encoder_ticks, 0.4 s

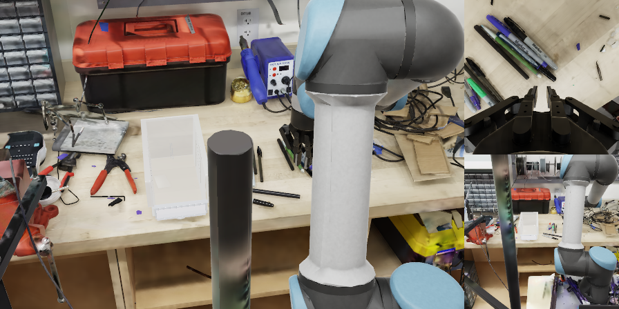R joints -191 -67 108 -131 -90 30, 578 27 56, 0 0 -100, -66 -75 0, 17. Camera -527 391 899, 80 -14 -58, -17 -99 0
-122,1287,3273,562,1025,2395,17

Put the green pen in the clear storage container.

-122,1319,3287,516,1025,2398,17
